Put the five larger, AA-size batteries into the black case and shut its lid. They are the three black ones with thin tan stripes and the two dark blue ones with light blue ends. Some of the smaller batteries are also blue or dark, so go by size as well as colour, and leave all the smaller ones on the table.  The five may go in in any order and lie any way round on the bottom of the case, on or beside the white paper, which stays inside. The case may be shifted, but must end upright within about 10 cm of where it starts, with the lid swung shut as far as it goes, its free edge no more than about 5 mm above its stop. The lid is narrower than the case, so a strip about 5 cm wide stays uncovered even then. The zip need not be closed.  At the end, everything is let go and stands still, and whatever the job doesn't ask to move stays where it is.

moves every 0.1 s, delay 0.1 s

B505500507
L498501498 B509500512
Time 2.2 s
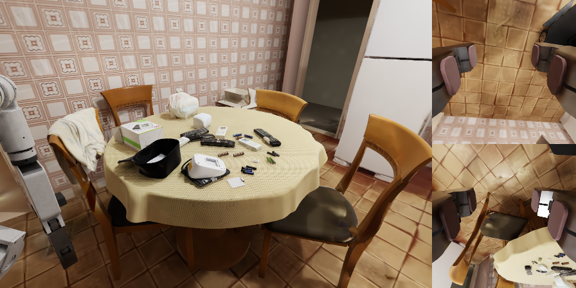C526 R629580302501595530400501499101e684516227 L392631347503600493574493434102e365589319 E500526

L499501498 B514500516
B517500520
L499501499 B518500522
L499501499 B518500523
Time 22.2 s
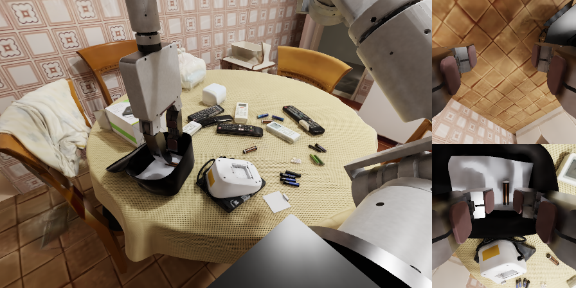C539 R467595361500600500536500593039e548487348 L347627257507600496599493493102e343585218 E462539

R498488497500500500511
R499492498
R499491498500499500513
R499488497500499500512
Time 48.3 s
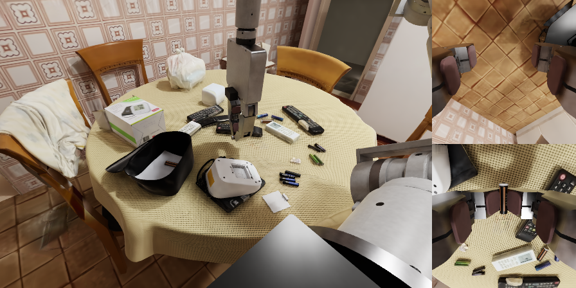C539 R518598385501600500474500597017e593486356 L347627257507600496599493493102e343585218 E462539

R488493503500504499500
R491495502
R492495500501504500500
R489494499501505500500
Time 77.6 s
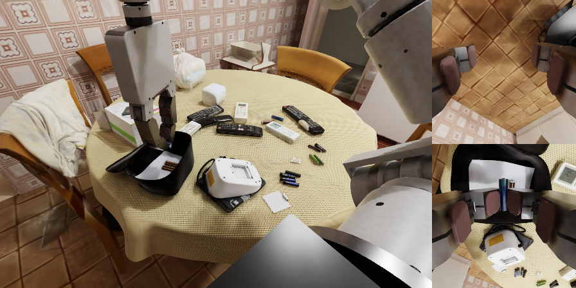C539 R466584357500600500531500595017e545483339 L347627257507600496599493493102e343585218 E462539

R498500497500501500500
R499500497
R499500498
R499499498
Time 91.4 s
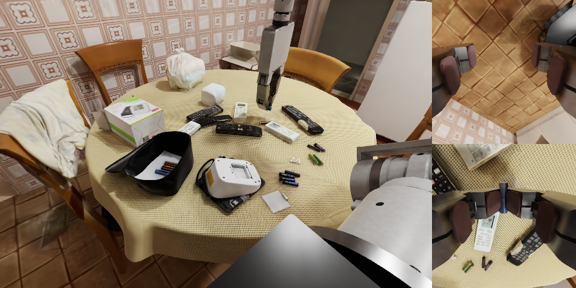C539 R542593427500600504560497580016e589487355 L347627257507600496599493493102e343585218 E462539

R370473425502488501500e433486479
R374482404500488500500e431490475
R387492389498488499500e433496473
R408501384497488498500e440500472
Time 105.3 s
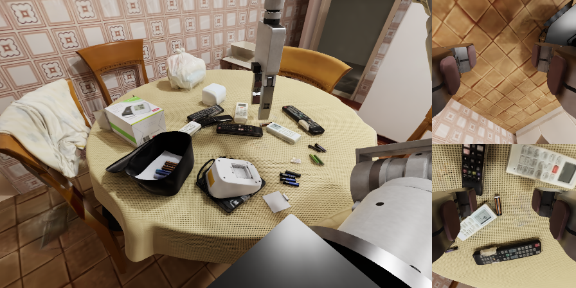C539 R541593422500600500495500600101e589487357 L347627256507600496599493493102e343585218 E462539

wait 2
R502506498500502501460
R503511496499503501460
R503507496499501500478
R503507496500501500479
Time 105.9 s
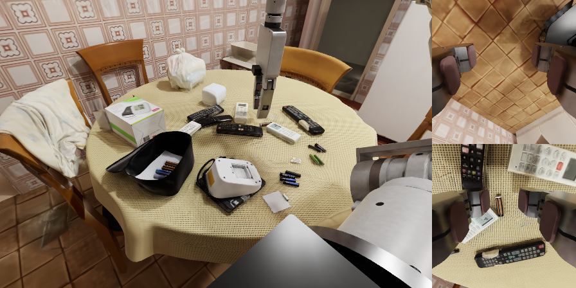C539 R542595422500600500498500600057e590487357 L347627256507600496599493493102e343585218 E462539

R504511495500502500506
R503507496
R501508499
R500511500500500500509
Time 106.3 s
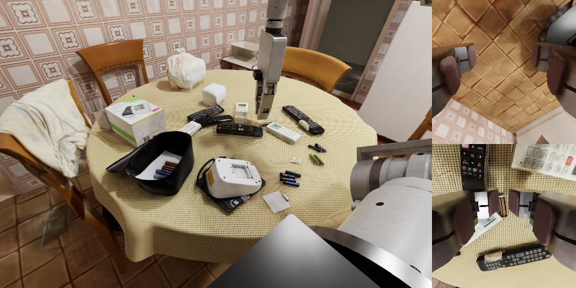C539 R543599420500600499499501600032e593487356 L347627256507600496599493493102e343585218 E462539

R500513499
R500513499
R500512500500500500508
R501511500
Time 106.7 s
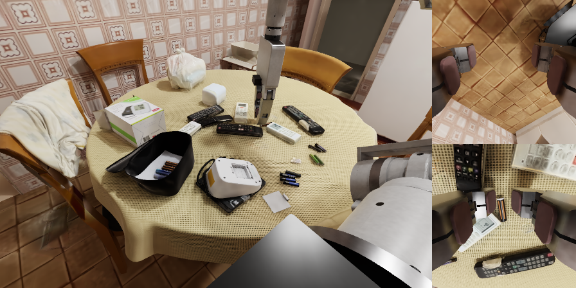C539 R542604420500600500499500600036e593488357 L347627256507600496599493493102e343585218 E462539

R501509499
R500507499500500500506
R500504503500500500505
R500502507
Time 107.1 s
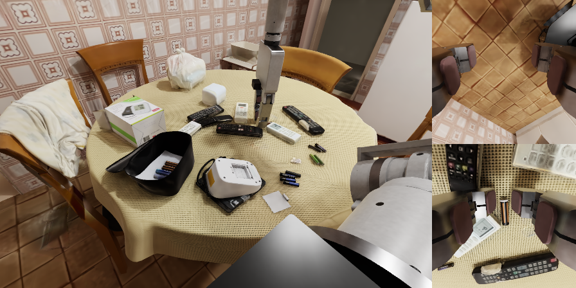C539 R542607420500600500499500600036e594488357 L347627256507600496599493493102e343585218 E462539

R503501508
R506501507500500500509
R508501506
R508501506
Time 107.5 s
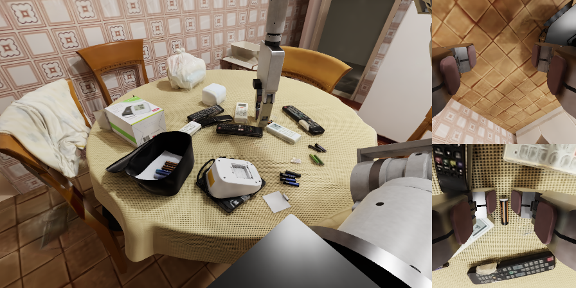C539 R544608423500600500500500600029e594490359 L347627256507600496599493493102e343585218 E462539

R505501504500500500508
R502502501
R500502500
R500502500500499500506
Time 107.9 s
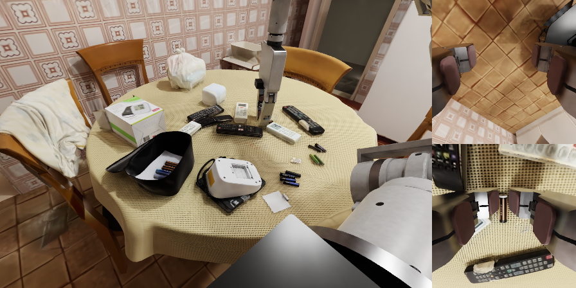C539 R546608424500600500501500600026e594490359 L347627256507600496599493493102e343585218 E462539

hold
hold
hold
R500501500500500500493
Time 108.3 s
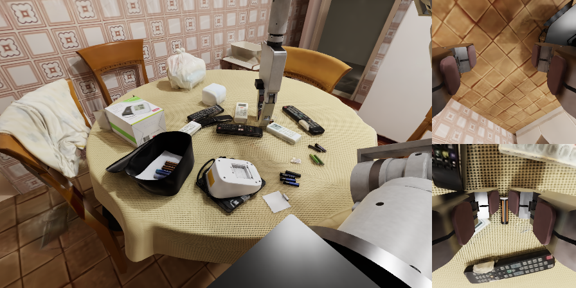C539 R546608424500600500500500600030e594490360 L347627256507600496599493493102e343585218 E462539

R500501500500500500484
R500499500500500500505
R500498500
hold
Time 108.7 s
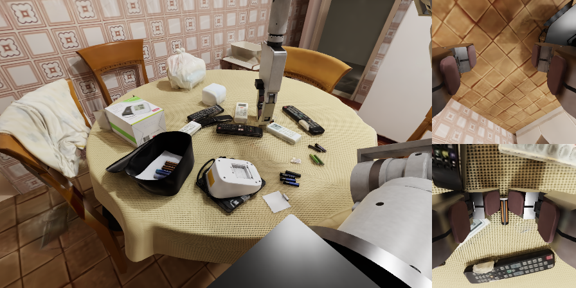C539 R546608424500600499500501600017e594490360 L347627256507600496599493493102e343585218 E462539

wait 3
R500499500
R500498500
R500496501
R500495501
R500493500
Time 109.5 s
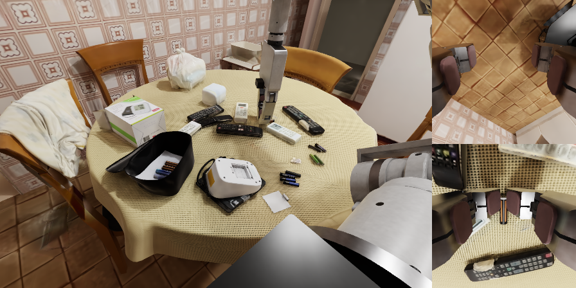C539 R547607425500600499501501600017e594490359 L347627256507600496599493493102e343585218 E462539

R500490500
R500489500
R500489501
R500489501
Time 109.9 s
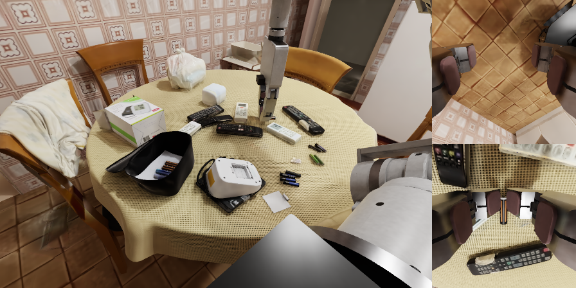C539 R547604425501600499501501600017e594490359 L347627256507600496599493493102e343585218 E462539

R500489500
R499494500
hold
hold
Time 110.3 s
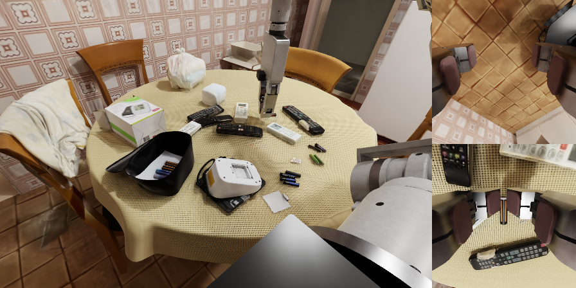C539 R547601425501600499501501600017e593489358 L347627256507600496599493493102e343585218 E462539

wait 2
R496498496
R492496493
R490495491500501500500
R490495491499502500500
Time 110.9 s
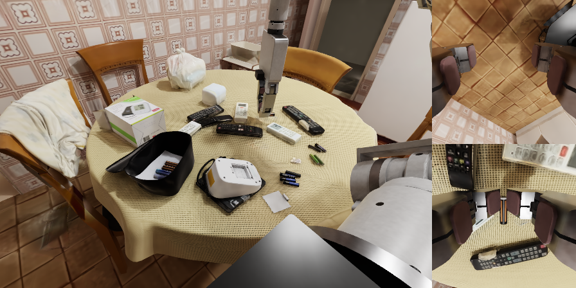C539 R545600424500600500500500600017e592488358 L347627256507600496599493493102e343585218 E462539

R490495491
R489496491500502500500
R490496491
R491496492499501500500
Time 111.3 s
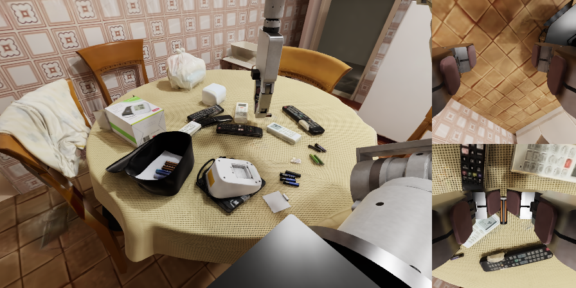C539 R541598419501600499502501600017e590487356 L347627256507600496599493493102e343585218 E462539

R490496492
R490496491499502500500
R490495491
R490495491500502500500
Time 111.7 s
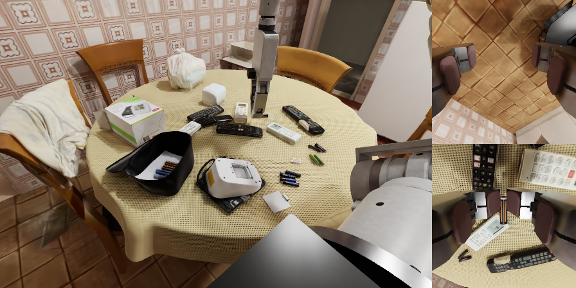C539 R536596416500600497504502600017e588486355 L347627256507600496599493493102e343585218 E462539

R490496491
R490496491499501500500
R489496491499502500500
R490496492
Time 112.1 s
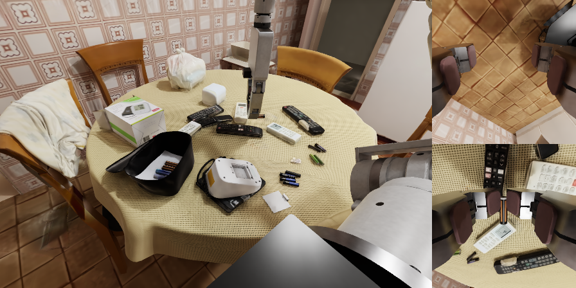C539 R532594411500600497505503600017e586485354 L347627256507600496599493493102e343585218 E462539

R491496492
R490496491499502500500
R490496491
R490496491
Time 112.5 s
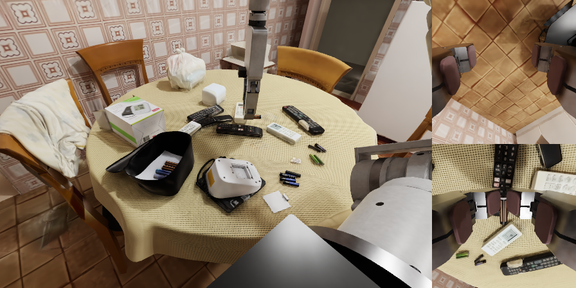C539 R528592408500600496507504600017e584484353 L347627256507600496599493493102e343585218 E462539

R490496491499501500500
R490496491499502501500
R489496491
R491496492
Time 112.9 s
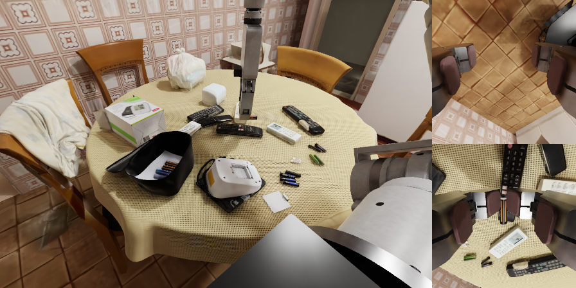C539 R524591405500600495509505599017e582483352 L347627256507600496599493493102e343585218 E462539

R491497491499502500500
R490497491
R489497491
R489496491500502500500
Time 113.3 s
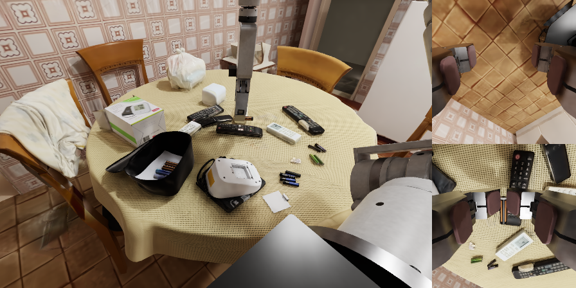C539 R519589400499600494510506599017e580482350 L347627256507600496599493493102e343585218 E462539

R490496491
R490497491499501500500
R490497490
R491497492499502500500
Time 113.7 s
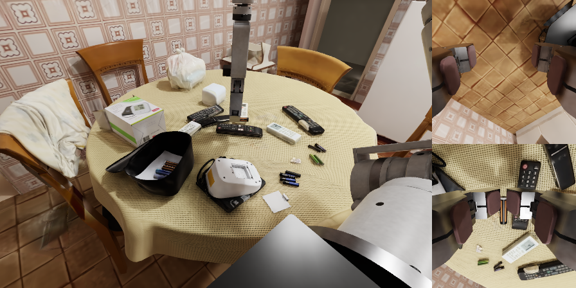C539 R515588396499600493512507599017e577481349 L347627256507600496599493493102e343585218 E462539

R490497492
R490497491
R490497490499502500500
R490497491
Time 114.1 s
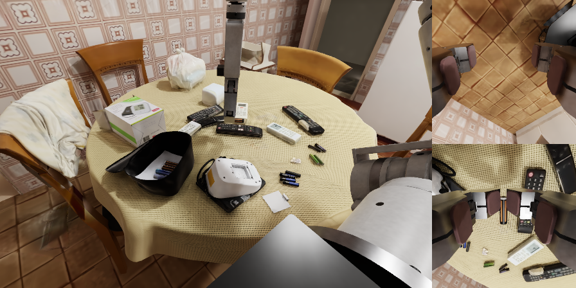C539 R511587393498600492514508599017e574481348 L347627256507600496599493493102e343585218 E462539

R489497491
R489498490500502500500
R490498490
R491497492499501500500
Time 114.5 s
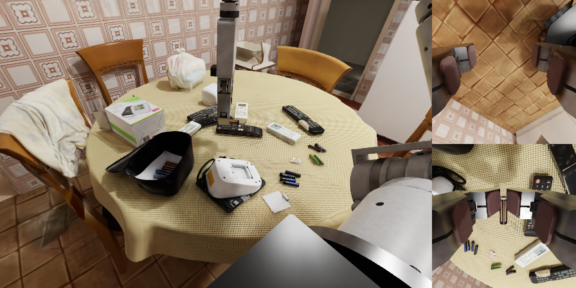C539 R507586389498600492516509598017e572480347 L347627256507600496599493493102e343585218 E462539

R490497492
R490498491499502500500
R490498490
R490499491
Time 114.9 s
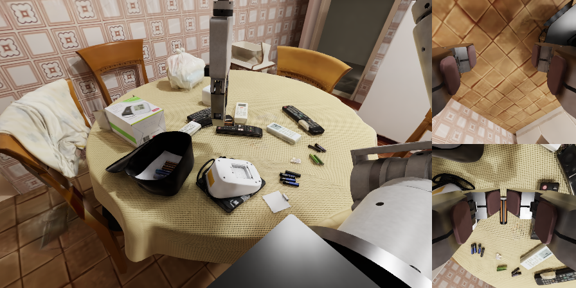C539 R502585385498600490517510598017e569480346 L347627256507600496599493493102e343585218 E462539

R489499491499502500500
R489498490
R490498491
R490498491500502500500
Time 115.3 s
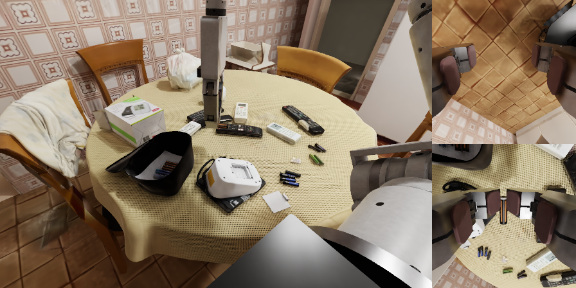C539 R498584381498599490519511598017e567480345 L347627256507600496599493493102e343585218 E462539

R490499491
R490499491499501500500
R490499491499502500500
R490499491
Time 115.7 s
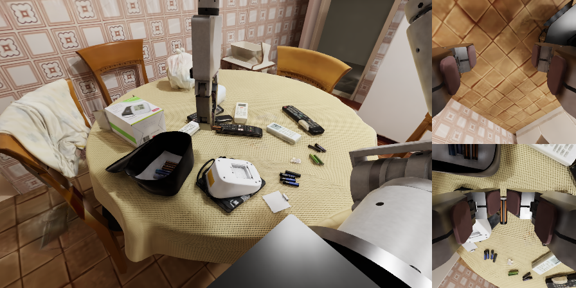C539 R494583377497599489521511597017e564479343 L347627256507600496599493493102e343585218 E462539

R489499490
R489499490499501500500
R490499491499502500500
R491499492
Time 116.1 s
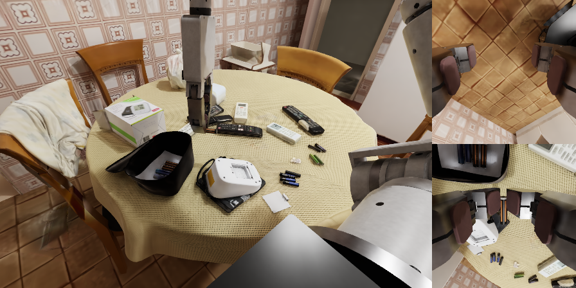C539 R489583373497599488522512597017e561480342 L347627256507600496599493493102e343585218 E462539

R490500491499502499500
R489500491
R489501491
R489500490499502500500
